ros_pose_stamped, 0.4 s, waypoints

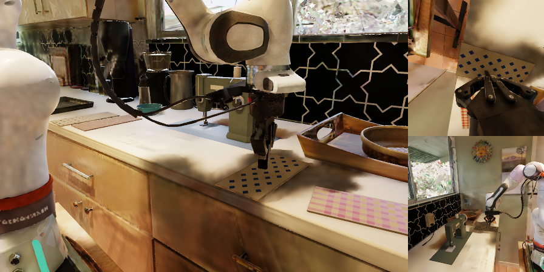R 437 -206 42, 1 -1 -100, 93 36 0, 0. Camera -74 -563 293, 65 70 -29, 73 -68 0
pose: {position: {x: 0.4369, y: -0.2064, z: 0.0419}, orientation: {x: 0.568, y: 0.823, z: -0.002, w: 0.004}}
gripper: {position: 0.0002}

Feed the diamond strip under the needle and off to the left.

pose: {position: {x: 0.4359, y: -0.2066, z: 0.0360}, orientation: {x: 0.567, y: 0.824, z: -0.001, w: 0.004}}
gripper: {position: 0.0000}
